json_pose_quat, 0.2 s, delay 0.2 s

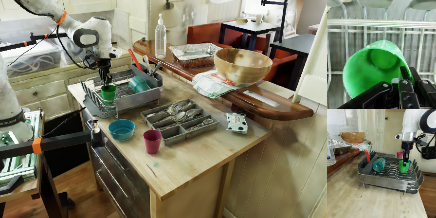R 449 73 130, -4 1 -100, -23 97 2, 3. Camera 314 -1074 684, 32 79 -52, 93 -37 1
{"arm": {"position": [0.449, 0.073, 0.130], "rotation": [0.021, 0.114, -0.993, -0.009], "gripper": 0.003}}

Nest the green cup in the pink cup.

{"arm": {"position": [0.449, 0.071, 0.134], "rotation": [0.019, 0.113, -0.993, -0.007], "gripper": 0.000}}
